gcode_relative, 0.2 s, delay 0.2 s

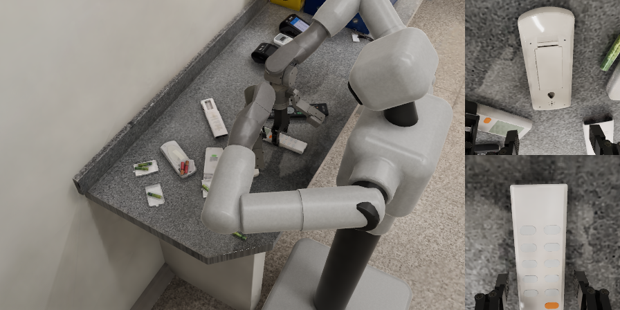R 320 -121 27, -9 0 -100, 1 100 -1, 60. L 386 -12 85, 20 -27 -94, 82 58 1, 66. Camera -9 853 1169, 29 -56 -77, -89 -46 0

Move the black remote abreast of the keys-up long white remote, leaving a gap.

T1 G91 G1 X3.9 Y-22.2 Z10.8 A0.5 B-3.4 C6.2 S67.4
T2 G91 G1 X0.0 Y0.0 Z0.0 A0.0 B0.0 C0.0 S66.5
